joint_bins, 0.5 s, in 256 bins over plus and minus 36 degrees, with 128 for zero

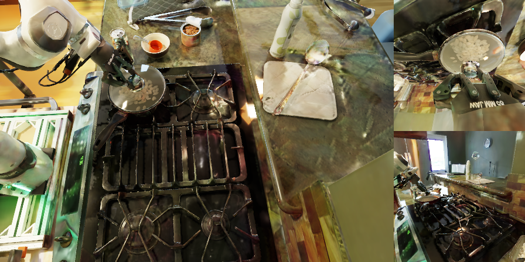R joints 18 -22 21 -159 -47 152 95, 379 225 137, 54 -16 -83, 29 96 1, 44. Camera 559 -309 798, 3 46 -89, 100 -5 0

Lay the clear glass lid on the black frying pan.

128 126 128 126 128 129 128 27
